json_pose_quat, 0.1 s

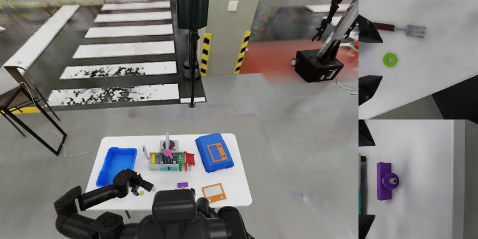R 314 -57 60, 62 3 -79, -2 100 1, 98. L 324 243 74, 0 0 -100, -89 46 0, 53. Camera -77 -35 1304, 64 -1 -77, -5 -100 -2
{"right": {"position": [0.314, -0.057, 0.060], "rotation": [0.328, -0.009, 0.945, 0.011], "gripper": 0.098}, "left": {"position": [0.324, 0.243, 0.074], "rotation": [0.001, 0.521, -0.854, -0.001], "gripper": 0.053}}

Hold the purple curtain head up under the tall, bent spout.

{"right": {"position": [0.329, -0.056, 0.042], "rotation": [0.336, -0.011, 0.942, 0.006], "gripper": 0.099}, "left": {"rotation": [0.001, 0.521, -0.854, 0.000]}}
